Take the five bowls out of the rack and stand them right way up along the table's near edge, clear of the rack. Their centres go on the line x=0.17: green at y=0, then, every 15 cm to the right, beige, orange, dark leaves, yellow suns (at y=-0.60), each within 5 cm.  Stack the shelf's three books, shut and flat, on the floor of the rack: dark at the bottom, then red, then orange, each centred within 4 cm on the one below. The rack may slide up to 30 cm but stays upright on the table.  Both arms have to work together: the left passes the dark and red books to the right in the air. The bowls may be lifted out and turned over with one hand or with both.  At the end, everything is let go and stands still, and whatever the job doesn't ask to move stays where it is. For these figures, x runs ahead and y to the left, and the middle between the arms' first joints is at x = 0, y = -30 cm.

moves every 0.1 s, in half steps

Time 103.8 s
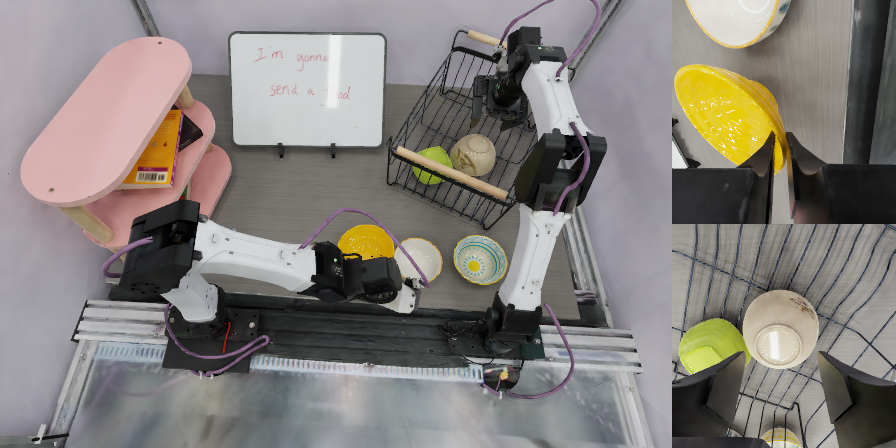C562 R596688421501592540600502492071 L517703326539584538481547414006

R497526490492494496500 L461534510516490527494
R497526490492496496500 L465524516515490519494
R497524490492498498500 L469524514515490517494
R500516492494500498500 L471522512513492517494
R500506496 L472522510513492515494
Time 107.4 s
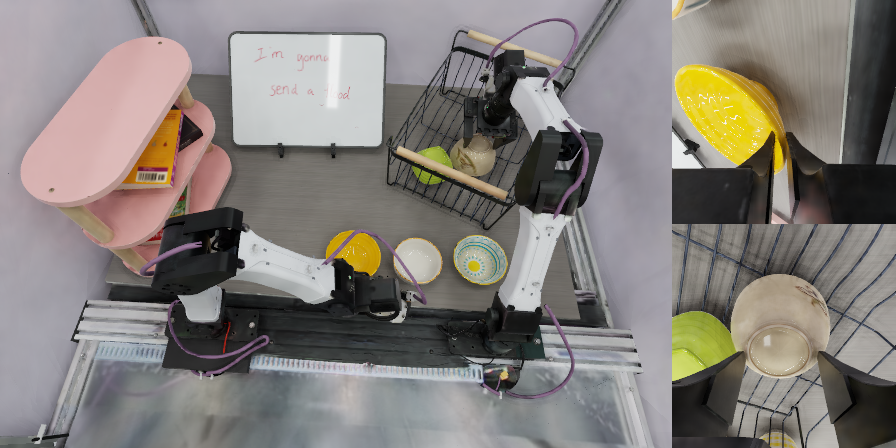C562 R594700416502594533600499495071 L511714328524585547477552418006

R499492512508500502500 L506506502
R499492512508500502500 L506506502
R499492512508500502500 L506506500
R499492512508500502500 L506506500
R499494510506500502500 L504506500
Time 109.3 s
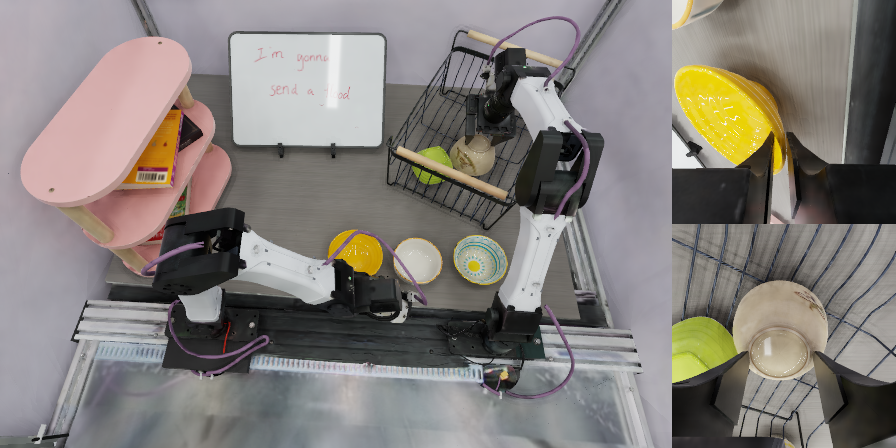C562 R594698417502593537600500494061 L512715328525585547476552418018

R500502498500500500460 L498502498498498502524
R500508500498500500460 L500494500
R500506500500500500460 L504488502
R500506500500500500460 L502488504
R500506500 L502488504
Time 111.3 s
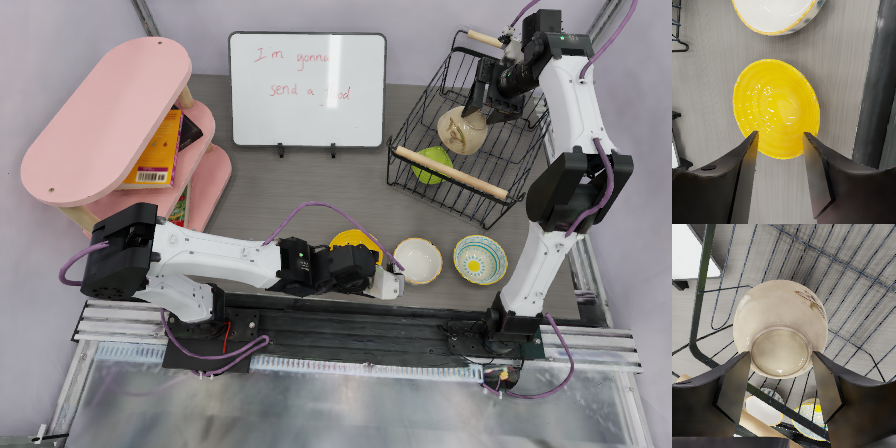C562 R580666409474585546595531495060 L514698331556573539496550413038

R437408491526498543490 L537466516495516454500
R436400494530498544490 L539460514495518452500
R440404493528496541490 L537462512497516454500
R435396490530496542490 L537456514497516452505
R431392490532494544490 L537452514497518450505
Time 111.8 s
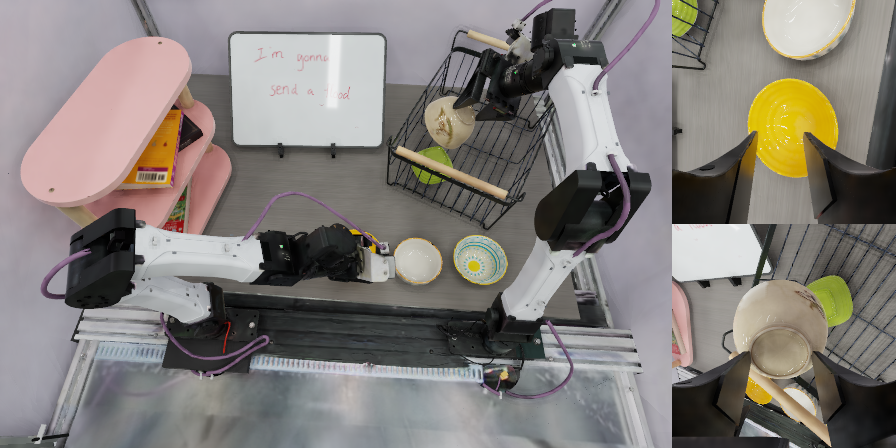C562 R572657405460575552587549496060 L516694335569562536504547412039

R437402491530494542490 L533454512497518454500
R433396488532494544490 L533448514499518450500
R429390486535494546490 L535442512499518448500
R433398488532492542490 L531446508501518452500
R427392480533490546490 L529438510501518448500
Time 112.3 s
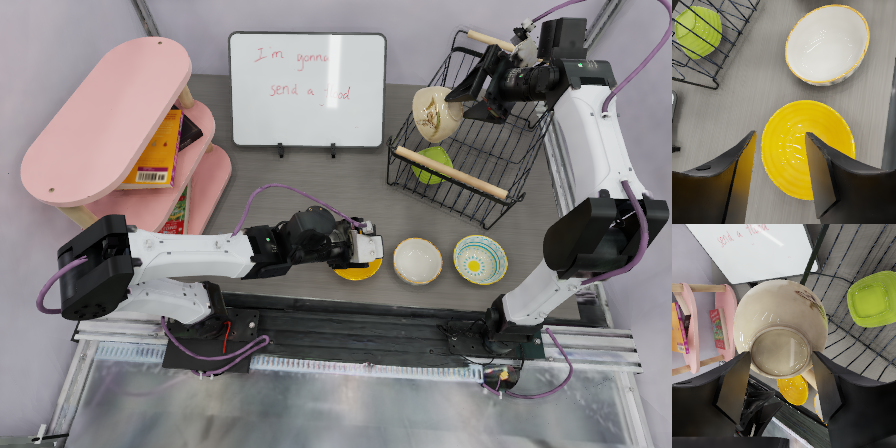C562 R562646399445559560573569499060 L519689340583546532512541410043

R423388478533488550490 L529432510501518444500
R433404480528490544490 L525436509501516450500
R426412470527484547490 L521426511501518446500
R422418462525482551490 L519418511501520442500
R436432469522482541490 L514432505499518450500
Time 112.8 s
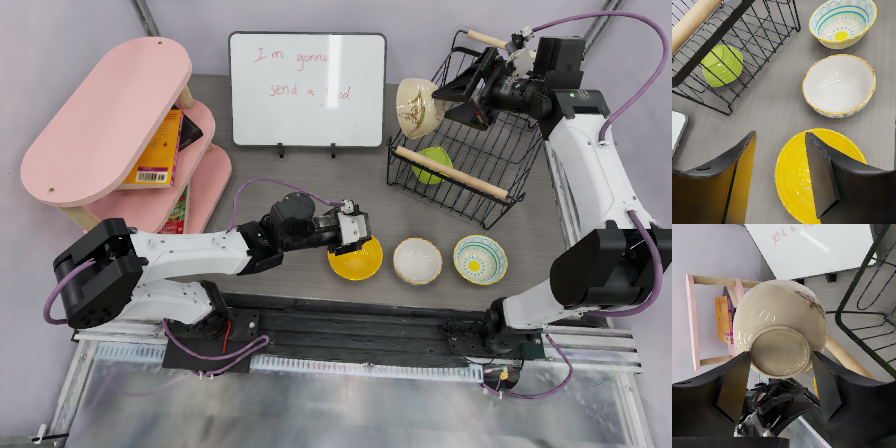C562 R553640393434542562556583504060 L520682345592526529518535408043

R438450461516478541490 L508430506499518450506
R440460459514474541490 L506428502499520450506
R448472461512474535490 L502440500502518456500
R447486455506470534490 L490432507502516456500
R452484459508470530490 L486426501502518456500
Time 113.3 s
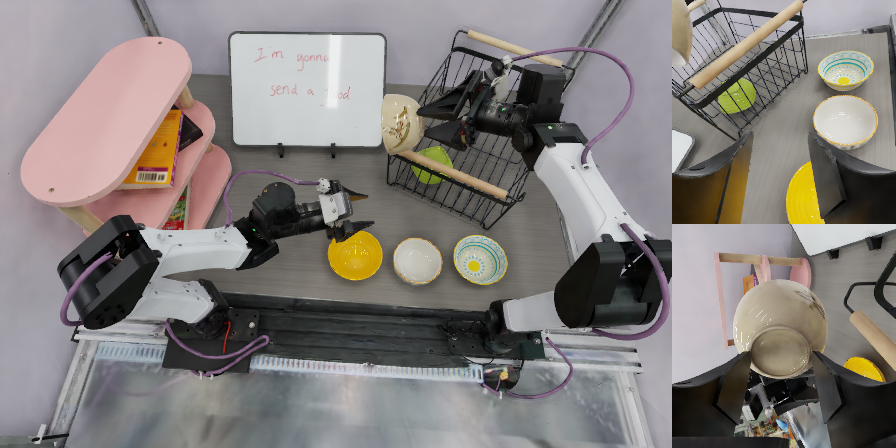C562 R543644384420530553536593502060 L520671351597502525524526406048

R456492456508470530490 L480422503502518458500
R466482466511474521490 L486442497504514468500
R470476472513476519490 L487452489504516472505
R475470475515478517490 L487460487503516476505
R475478475513480517490 L484464493503514478500
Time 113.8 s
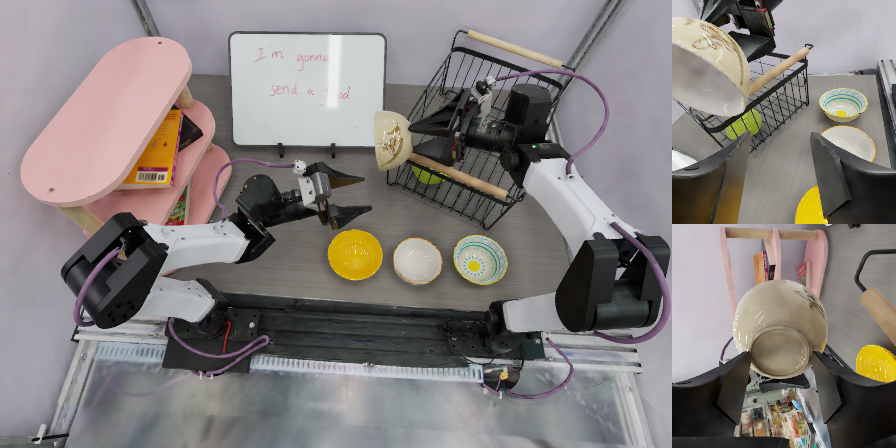C562 R539649378413523543525597500060 L517660354596485521524520405053

R475484475511480515490 L482468495503510482500
R477480479511482513490 L487472491503510484500
R481474483513484511490 L489476489503510486500
R483476485513486511490 L489480491503508488500
R483480485513486511490 L488482493505508490500
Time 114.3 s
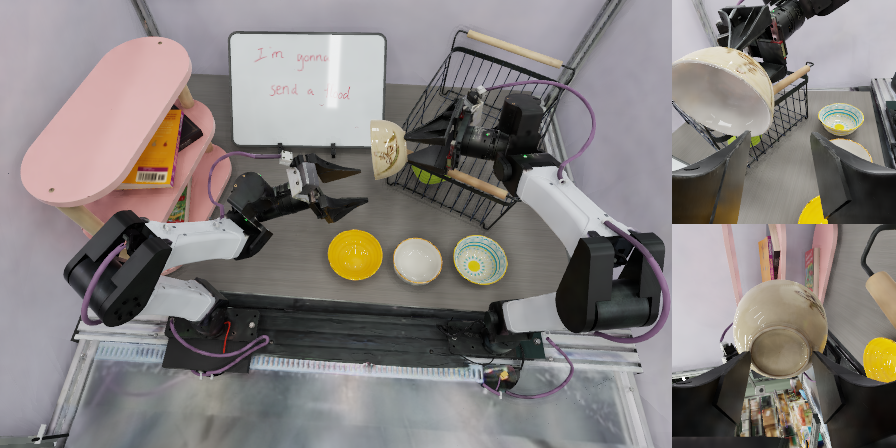C562 R536652375410519539520598499060 L515656355595477520524517404053

R483484485511486509490 L488482495505506490500
R485480487513486509490 L490486495506506492500
R487476491512488507490 L494492492506506494500
R490476495512490505490 L497496490506506496500
R490476497512492505490 L497498490506506496500
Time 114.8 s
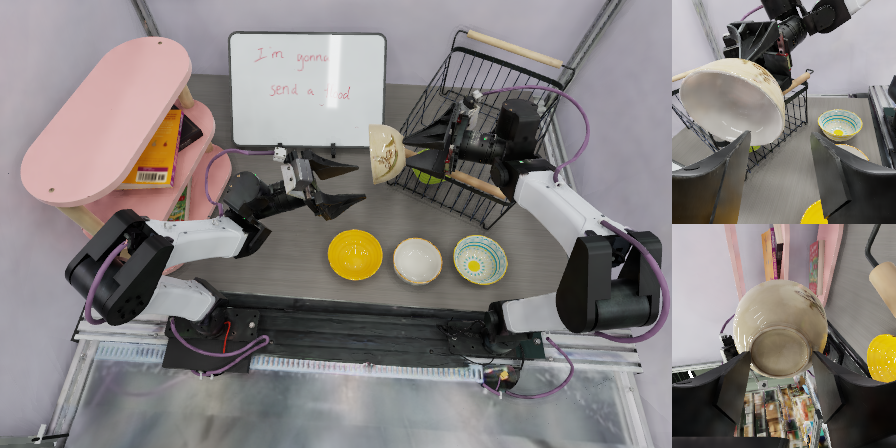C562 R535652374408517536517598499060 L514654355595474519523516404053

R492478498512492503490 L498498492506504498500
R492478498512492503490 L498500492506504498500
R492480498510492503490 L498500492506502498500
R494484500508496502490 L498502494
R496488504506498502490 L498506496
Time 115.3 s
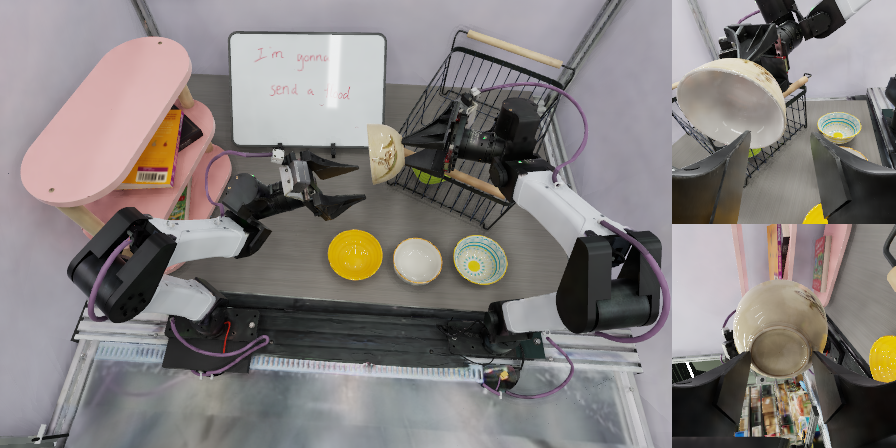C562 R534650372407514533516599504060 L514653354595472516522518404053

R500492506 L500506498
R500494508 L500506500
R500494508 L500504500
R500494506
R502496504
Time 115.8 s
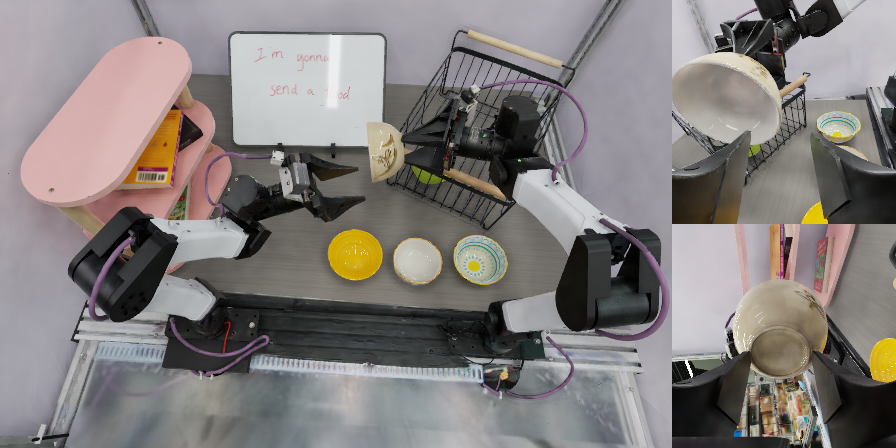C562 R534649373406513533515599505060 L513653354595472516522518404053

hold
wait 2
L518498505500500502500
L533494510
L543490514500500504500
L537484516
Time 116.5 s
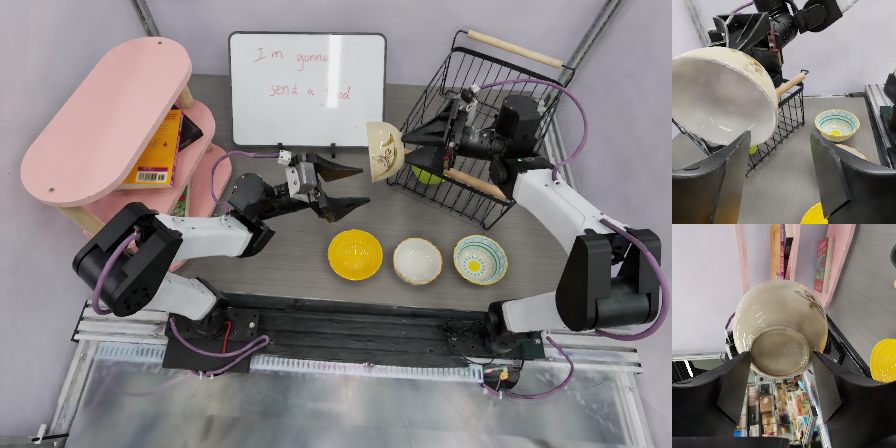C562 R534649373406513533515599505060 L516655354595474515520517404053

L533478516
L527482517
L531484516
L529482514502498500500
L527480515
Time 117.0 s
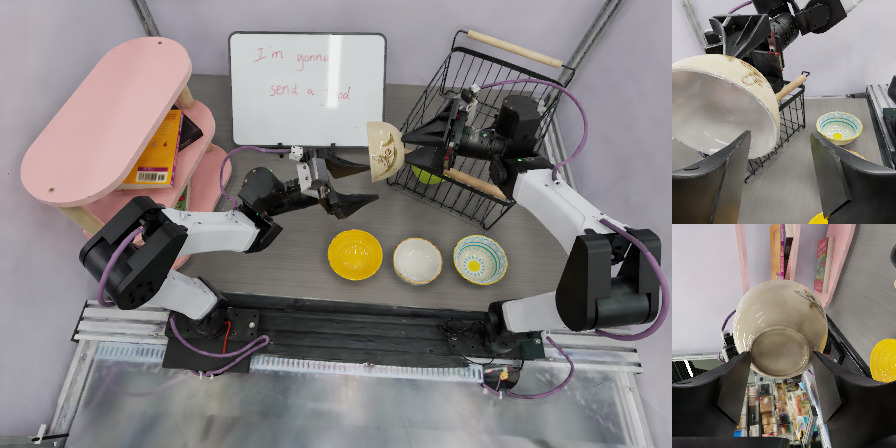C562 R534649373406513533515599505060 L520654356596475515520518404053

L527478515
L529480514504500500500
L523482513
L517482509
L512482505
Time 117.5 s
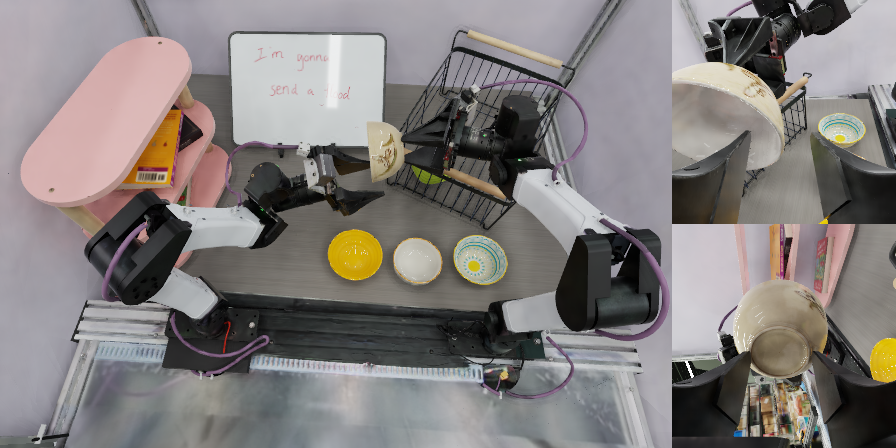C562 R534650373407513533515599505060 L523653357596476515520518404053

L512482503
L510482503
L510480503
L508482506
L506490504
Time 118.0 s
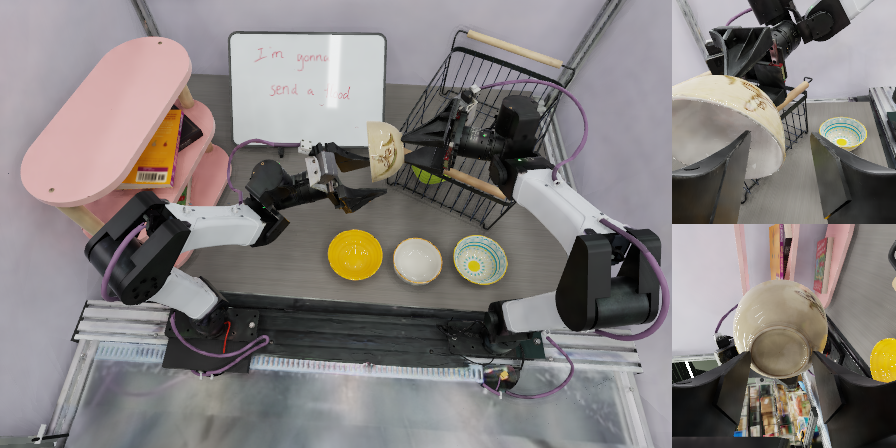C562 R534650373407513533515599504060 L524651357596475514520520404053

L502500504
L502504502
hold
hold
hold
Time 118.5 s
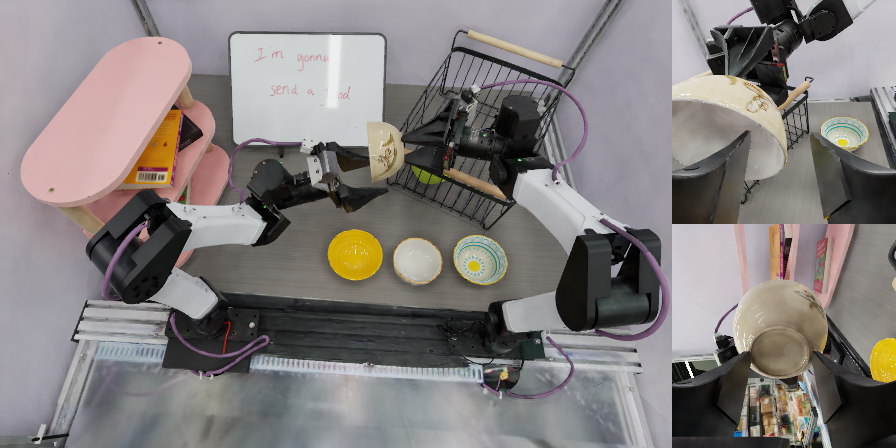C562 R534650373407513533515599504060 L524651358596475515520519404053

hold
L500498498500500498460
L500498498500500498460
L500498498500500498460
L498498498500500498484
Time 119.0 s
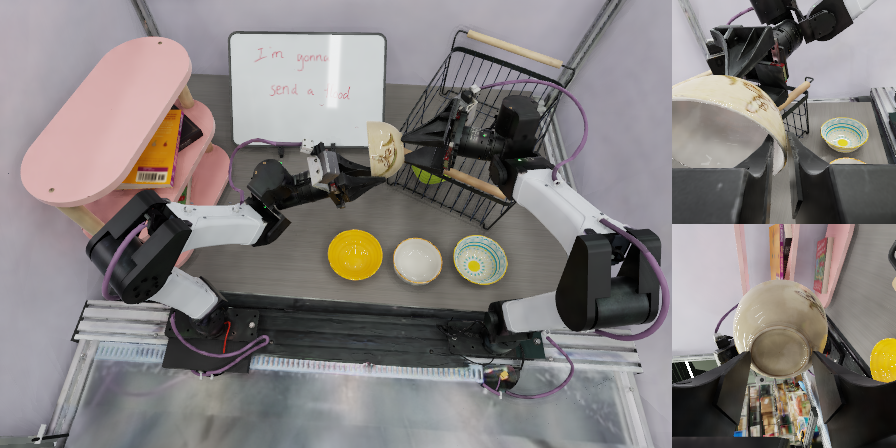C562 R534650373407513533515599505060 L525651357596475515520519404007

L498498500500500498491
L498498500502500500494
L496498500504498500494
L496498500504498500494
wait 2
R500500500500500500515
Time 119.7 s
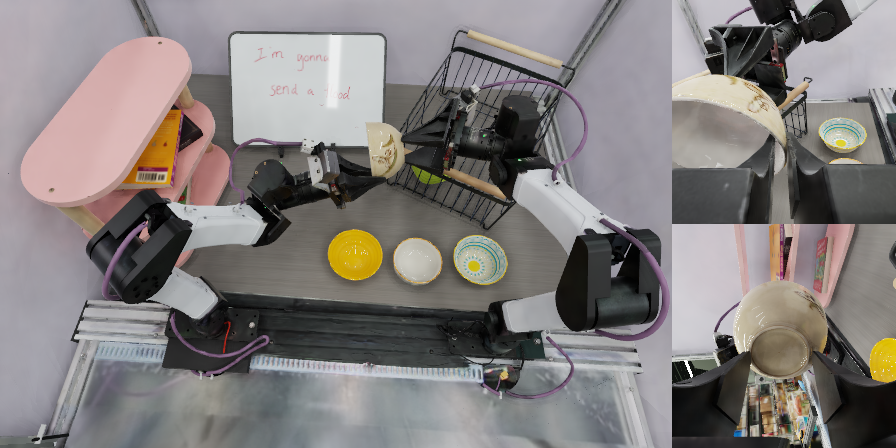C562 R534650373407513533515599505060 L525651357596475515520518404006

R500500500500500500515
R500500500500500500514
L498496500
R500506504 L498494500
R500506504 L498492500
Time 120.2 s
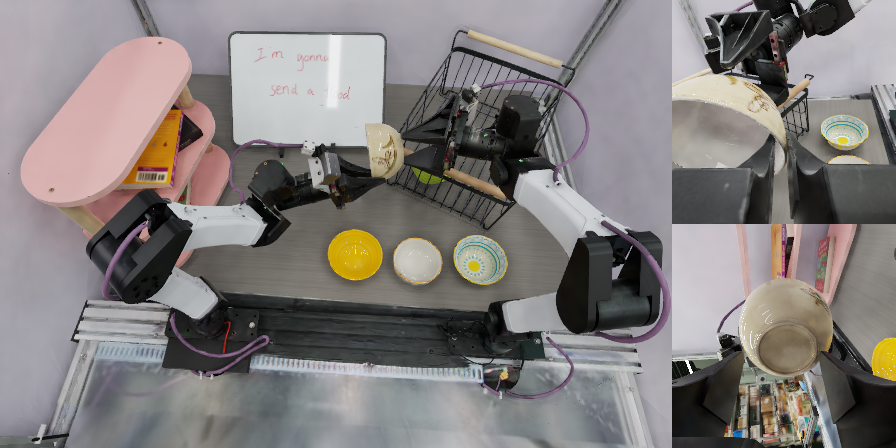C562 R534649373407512533515599505074 L525652357596476515520520404006

R500506504 L498492500
R527504509502502494500 L480514495496496508494
R553500513503502490500 L462538492493492518494
R547502525509506475500 L465562490490488533494
R530510528512506463500 L477570491488484541494
R504528530511504453500 L492580494487482547494
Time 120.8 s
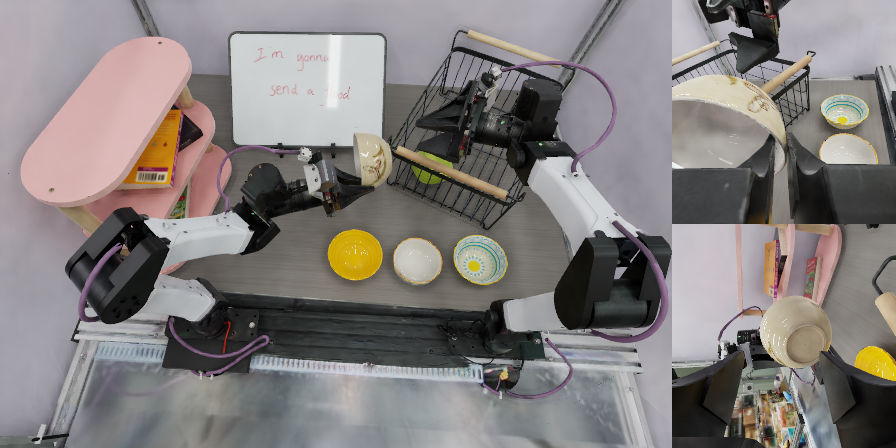C562 R541645378410516539522597511074 L520658356597486521523519405006

R498550534509508445500 L496598492481480555494
R506572542505510442500 L489596485481482557494
R517584549505510440500 L481582483483484559494
R533592554505508442500 L471552486489486553494
R541598556505506444500 L469528486493488546494
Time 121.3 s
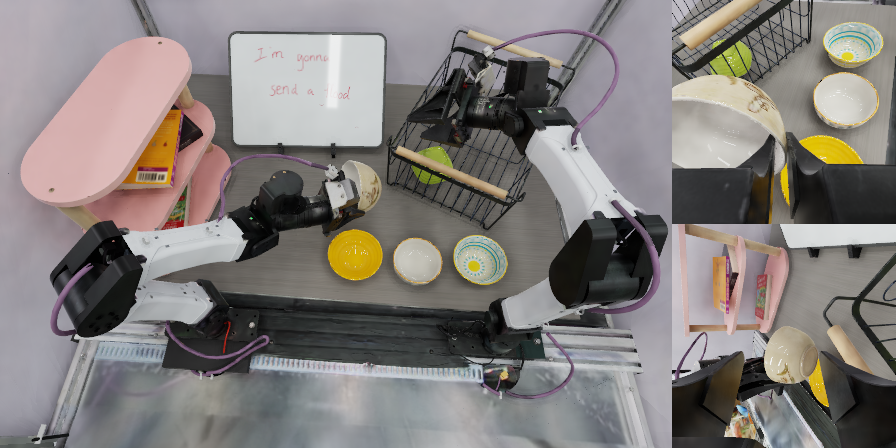C562 R542651388422540547553583519074 L516677353592525531528516405006

R540590544503504450500 L471512488496492536494
R544586542503500454500 L469508482494494534494
R548580543504498456500 L467506480494496534494
R553580547504498458500 L467500478494498534494
R542566534502498468500 L477490481497500524494
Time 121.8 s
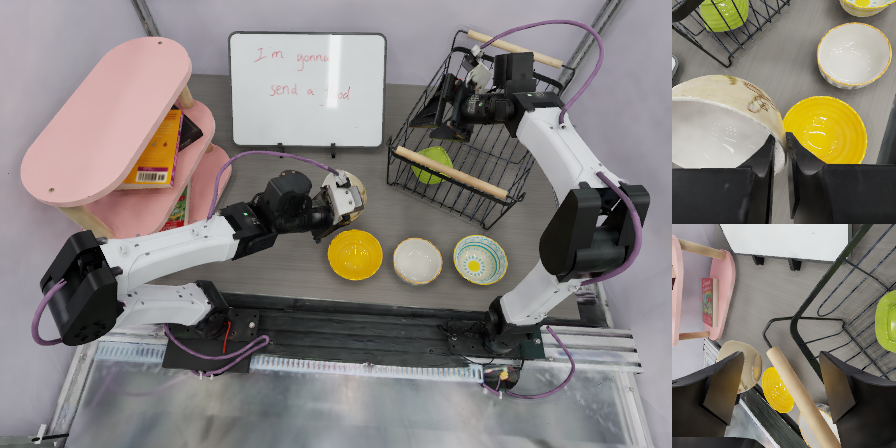C562 R548663397433555550571567521074 L510682350582545534529518406006

R546568532502498464500 L469490478495500526494
R550566533504496458500 L458492470494500532494
R546558532504496462500 L460488472494500528494
R548564529501496454500 L450488467494500534494
R549568523501494450500 L440496463492500540494
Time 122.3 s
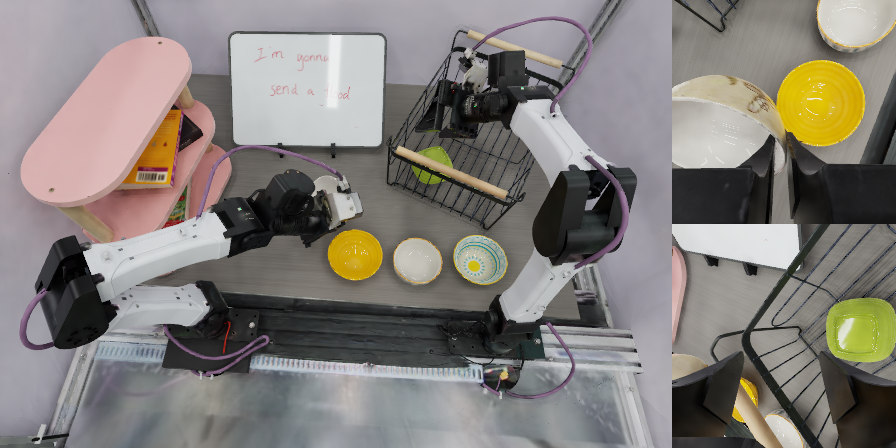C562 R556674405447567552584549524074 L502684346570563534527521406006

R547566521503492442500 L429506456489500551494
R545564516503490440500 L425512452487502555494
R538562506501488438500 L423520450487504557494
R534560502500488436500 L423530448485506561494
R532574502501490444500 L431540450485508559494
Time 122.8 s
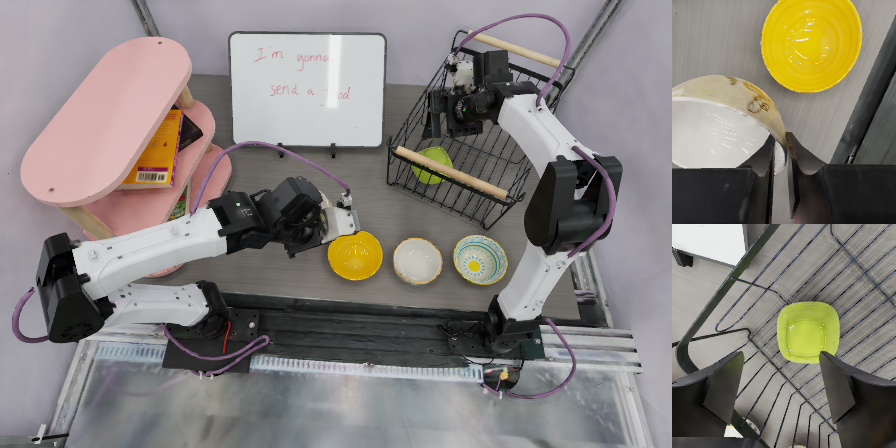C562 R562682409468578553594518530074 L491687339549582529519523404006

R530592500499492452500 L437546453485510559494
R524592499498494462500 L450536463489508547494
R520578495497494474500 L454540462491510547494
R512552497497496484500 L460540462490512545494
R506530498497496490500 L466534468492512538494
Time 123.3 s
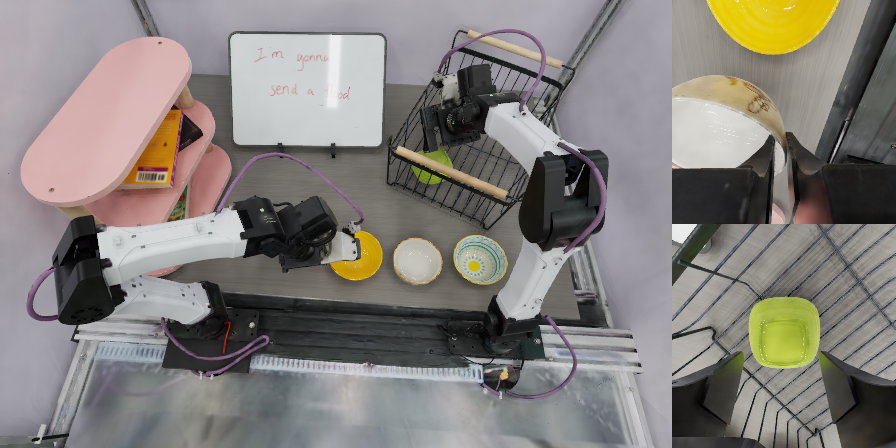C562 R565692409480582553595502533074 L485696332528594521506521402006

R502522496498496492500 L467538474492508534494
R502524492496496494500 L467536482494504528494
R500524492496496494500 L467540482493504524494
R499524490494498496500 L467542482493504524494
R497522490494498496500 L471538482495504520494
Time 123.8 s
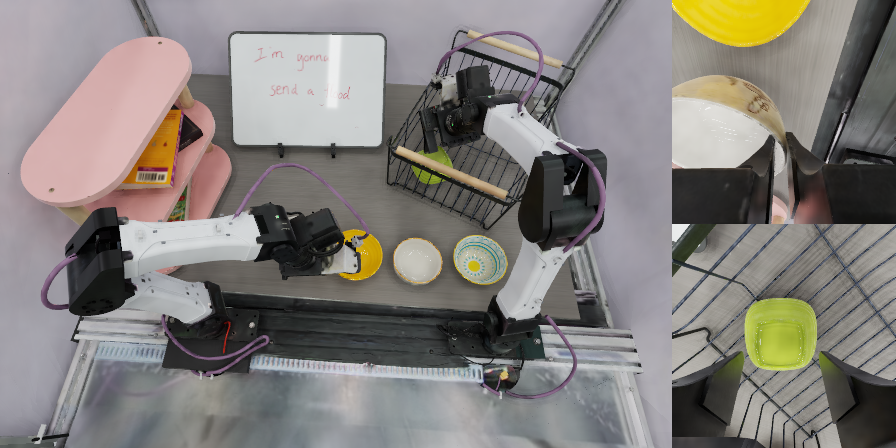C562 R565693409481583553594500534074 L483701330519596518500519402006

R498514492 L477530485495502518494
R500506496 L479528487497502516494
L477528487495502516494
L475530487495502518494
L477526487495502516494
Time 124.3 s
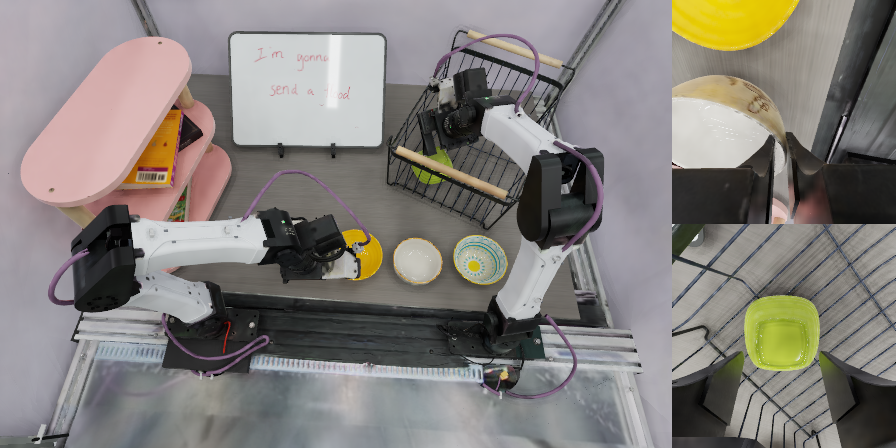C562 R565695409482584552594499534074 L482705329516597518499518402006

L477518487497502516494
L477514487497502514494
L477510487497500514494
L475510489497500514494
L475510489497500514494
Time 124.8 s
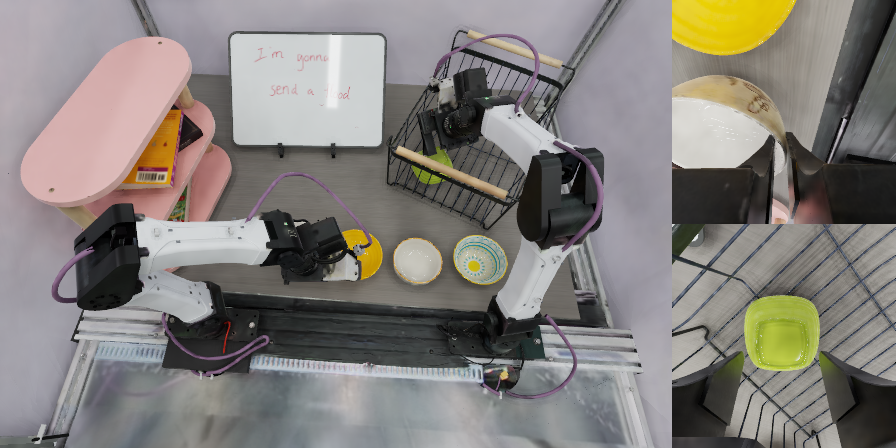C562 R565695409482584552594499534074 L483706329516597518498518402006

L475510489497500514494
L477508489497498512494
L480504493496498508494
L486500495496498506494
L492500498
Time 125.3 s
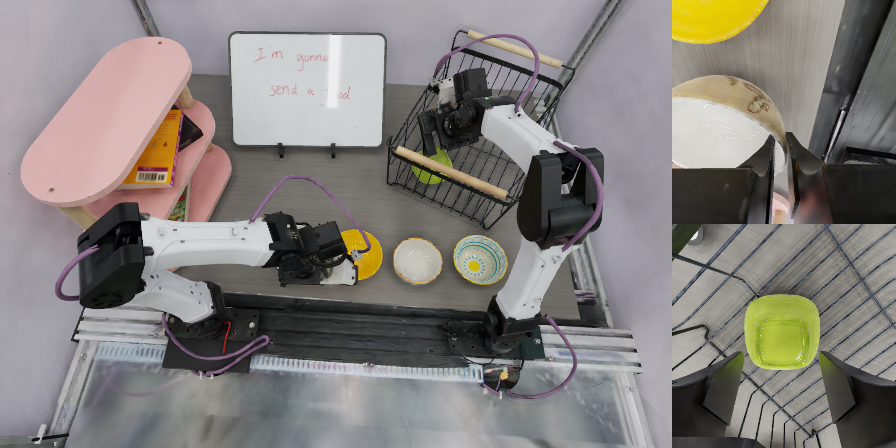C562 R565695409482584551594500534074 L480707327510598516496517402006

L498498500
hold
L504498502
L506498502
L506498502
L506498500
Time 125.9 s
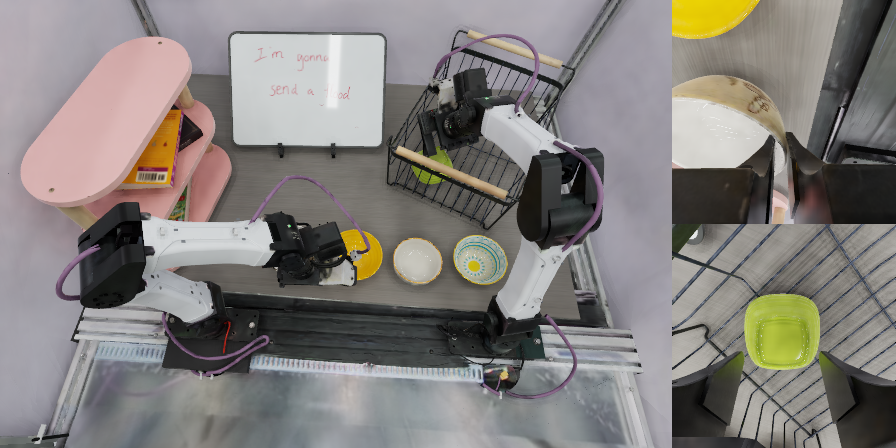C562 R565695408482584551594500534074 L479707327509598516496516401006

L506496500
L506496502
L506496502
R498508504 L506504500498500498494
R498518506 L506512500494500500494
R498526508 L506514500492500502494
R498532508 L506514502492500502494
R498532506 L510508501494502498494
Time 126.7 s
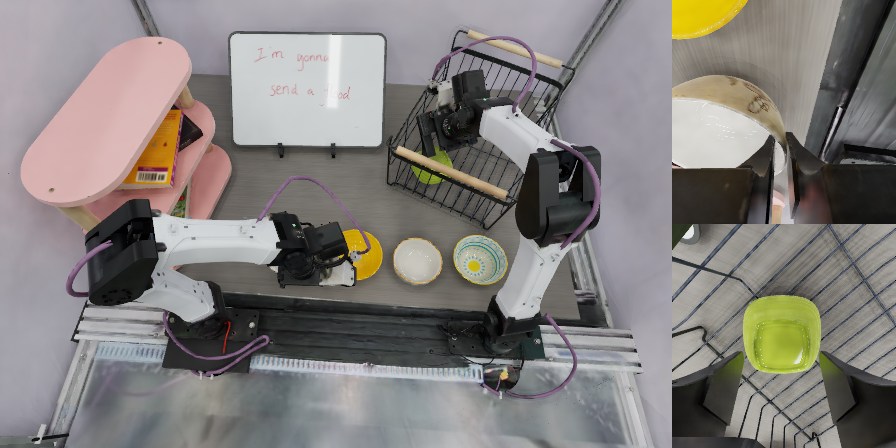C562 R565697409482584551594500534074 L478710327505599512497513401006

R498532504 L512504503496502496494
R500530504 L514504503496502496494
R498528504 L514504503
R500526504 L514504503
R498522504 L514500505498504494494
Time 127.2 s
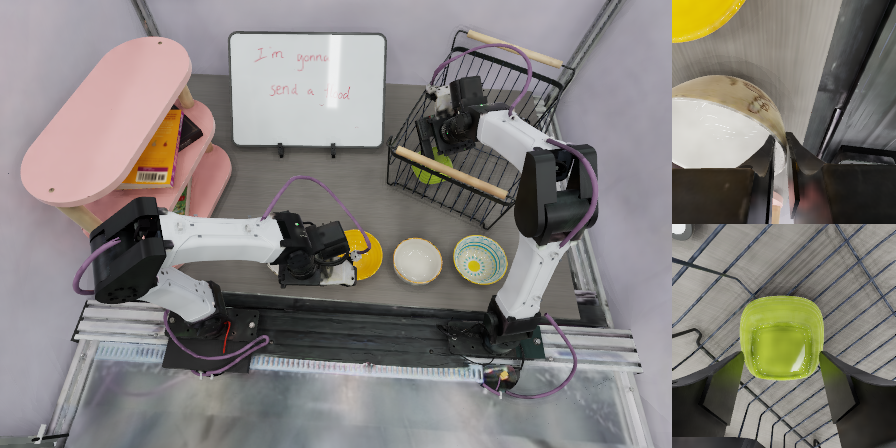C562 R565701409482584551594500534074 L478711327504599510498510401006

R498516504 L514500505500504494494
R498512504 L514500505500504496494
R500512502 L512500503500504496494
R500512500 L512498501
R500510500 L508500502
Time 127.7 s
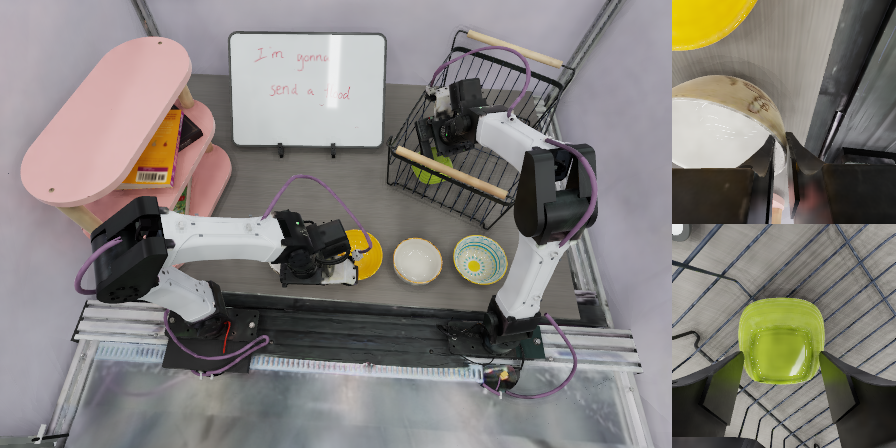C562 R565702409482584551594500534074 L479711327505599510497510401006

R500506500 L506500502
hold
hold
hold
hold
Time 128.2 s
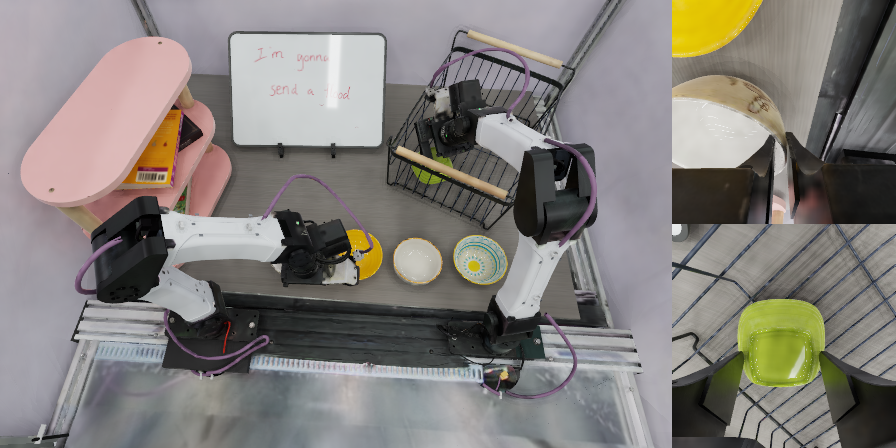C562 R565703410482584552594500534074 L480711327506599510496510401006

hold
R500500498500500500460 L498500500500500500526
R500500498500500500460 L498498500500500500526
R500500498500500500460 L498498500500500500524
R500502496498500500460
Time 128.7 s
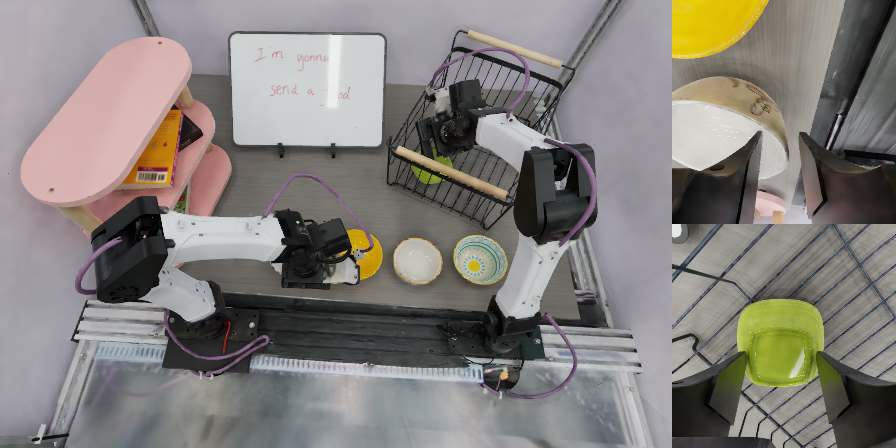C562 R565702410482583552594499534068 L480711327507599510496510401031

R500502496498500500460 L496502498
R500502496 L496502496
R500502496 L496502496
R502502496 L496502498
L496502498
R498468504504500502490 L495464490
R499432510508500502490 L495428484
R498394508508500504490 L514406497499500490505
R500358504508500506460 L527402509499498478505
R502342496511500517460 L533436522496496472500
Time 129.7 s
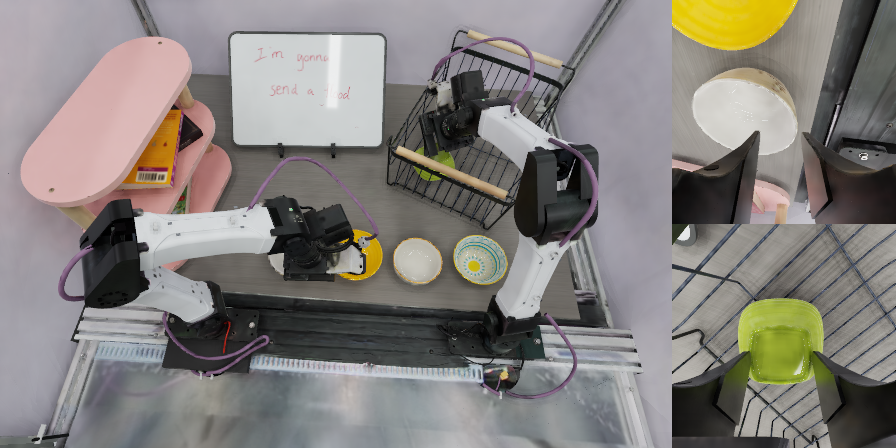C562 R565696410482584551594500534060 L484698329515598513498513401036

R501336486514500527460 L536466530494498470500
R503352478514500533460 L538486532492500470500
R505362474512500541490 L556486537496502462500
R498366472513498545490 L572484542498504456500
R493374474513496545490 L572482540498504456500
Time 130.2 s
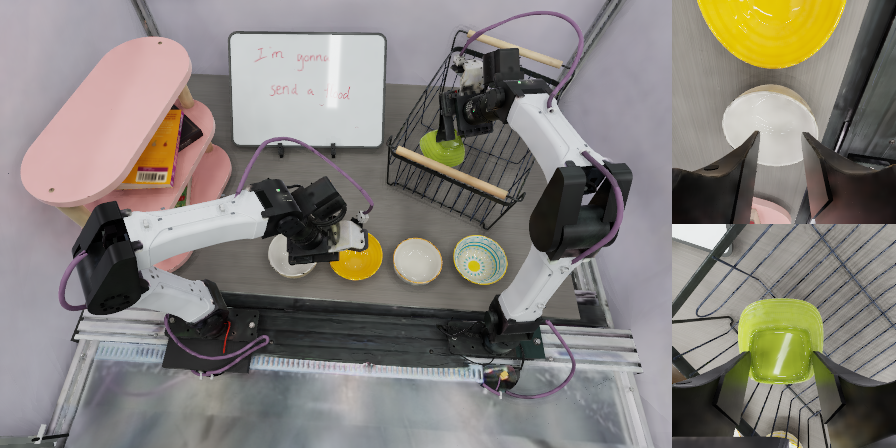C562 R568678406470579553594514532060 L489696337530595511504510401036

R486364471515496547490 L579482544499504454500
R480356467515494551490 L583482546499504450500
R476368471515494547490 L576486540500506456500
R470366464513494549490 L575488544497504454500
R462368456511492553490 L575490544497506452500
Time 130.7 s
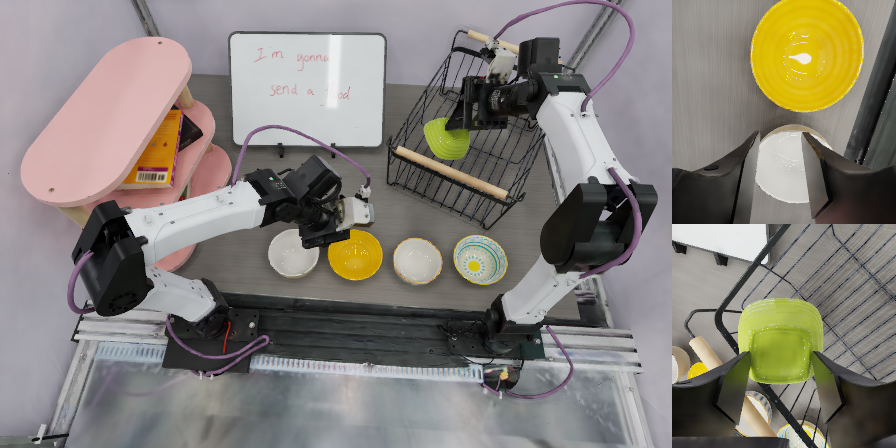C562 R568664400453569555588536531060 L499692346552585513508510401036

R462382458511492547490 L564492537498504458500
R453380453509492550490 L562490537498506456505
R447384445507492550490 L562488537497506454505
R449400449505492546490 L554490533498504458500
R443408441501490546490 L548488535500502456500
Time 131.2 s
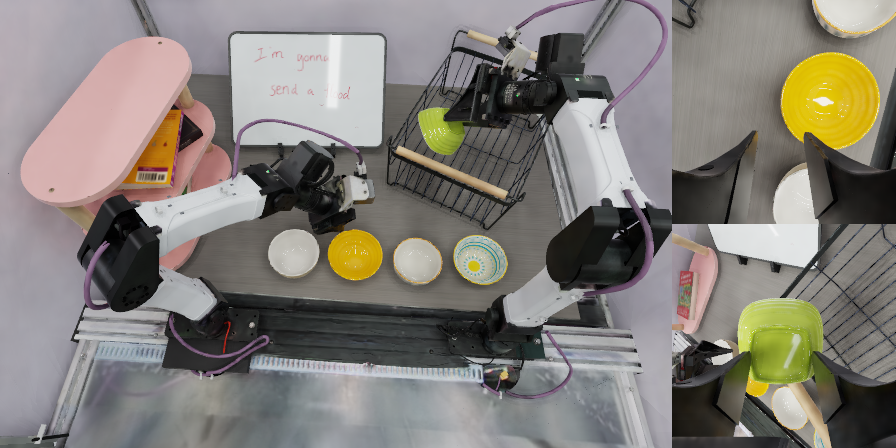C562 R562651393438556555577555531060 L507690355569571514512508401040

R437416439499490548490 L548482533499502454500
R439422445498490544490 L544480530498502456500
R433420442499488546490 L538474536497500454500
R425414440499486548490 L534470534499502452500
R427422444500486544490 L528472527500502456500
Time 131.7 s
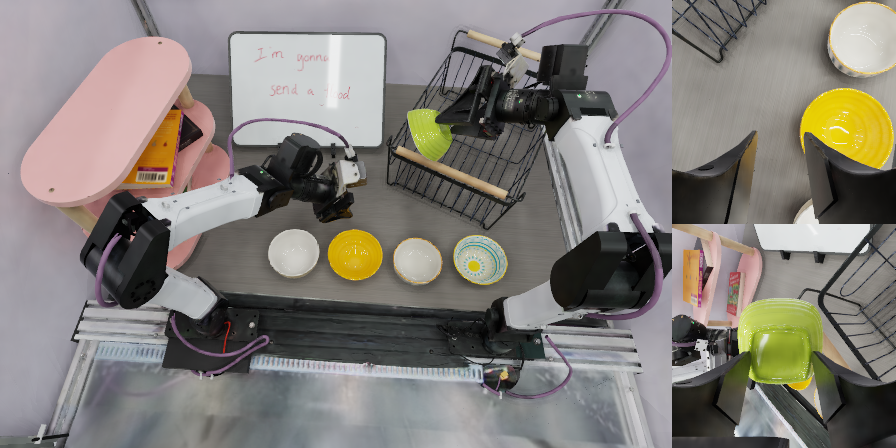C562 R553644384427546550563574525060 L511687362583554518517507402040

R424422438497486548490 L516464529501500452500
R426422436495486552490 L510454532503498446500
R443432449498488542490 L507460524502500456500
R447432449494486544490 L501442524503502452506
R449434451493486546490 L499426522507504448506
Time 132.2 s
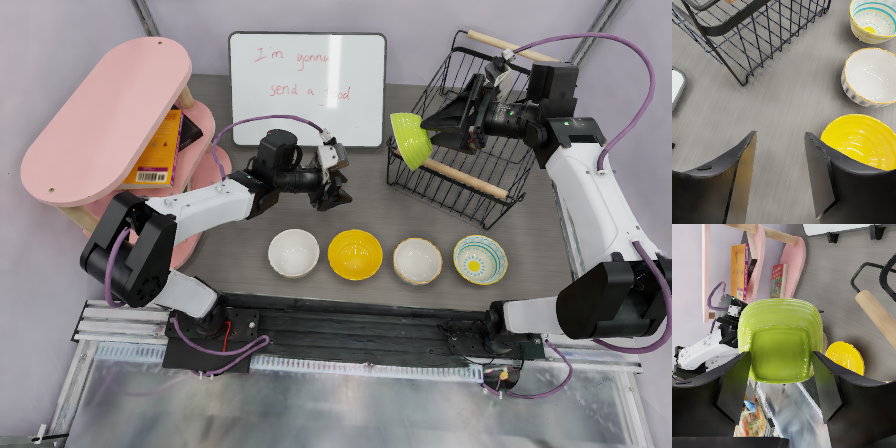C562 R544640375418534546546587519060 L510683369591535523523504403042

R453448447485486551490 L495414520507508444506
R457456442483484551490 L493402518507510442500
R470450458490486541490 L504410506507514454500
R476450463494486536490 L514410493506520458500
R478450463494486534490 L517412485504524464500
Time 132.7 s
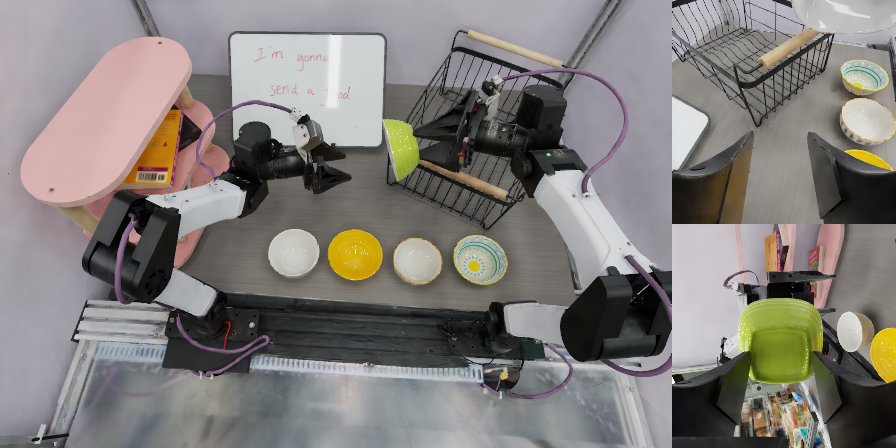C562 R538641369411519540522597503060 L509667374597505523523501403047

R480460459494486534490 L517412487502526466500
R484460465497486526490 L519400489504528468500
R489454475507488518490 L523386489508530467500
R491450480513490511490 L523386485508530469500
R493458482514490507490 L517414483507524478500
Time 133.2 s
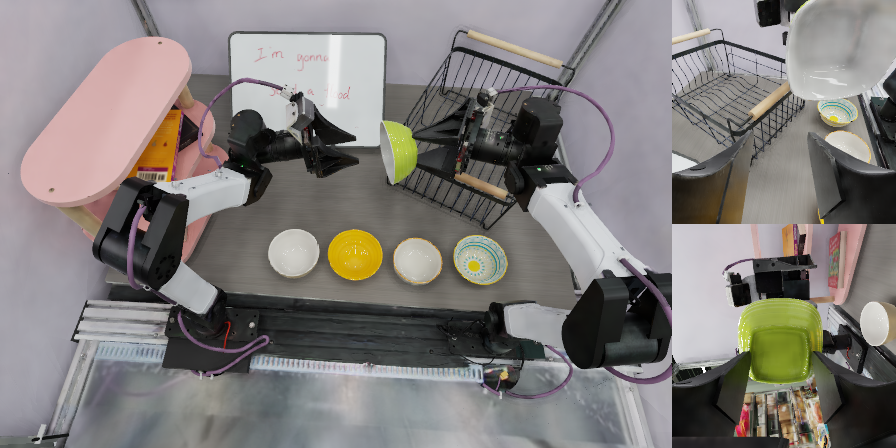C562 R537640366408512538511599496060 L512651374599487508508500400047

R493464482512490505490 L515430483505522482506
R493466482512492503490 L513442483503518484506
R493470484512492503490 L515446487503518486500
R495476488510496501490 L511454489501516488500
R498482494508498502490 L509460489501514490500
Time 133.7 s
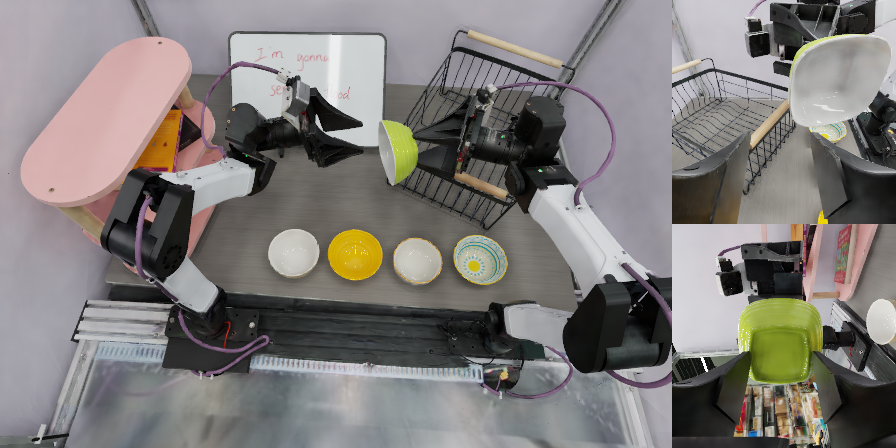C562 R536637364407508535509600501060 L514641373598479500500502400053

R500490502 L509466489502512492500
R500494504 L510472491500510492500
R500496504 L510474491500510492500
R500496504 L512478493500510494500
R500498504 L512478491500510494500
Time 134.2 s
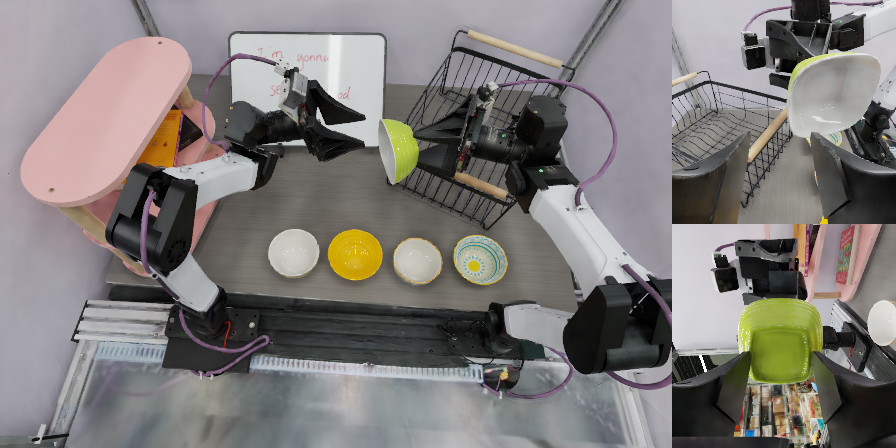C562 R536636364406507534509600502060 L514637373597475496497503400053

L512482491500508496500
R500502504 L510488491500506496500
R500504504 L510496491498506498500
R500502504 L510498493
R500504504 L510498493
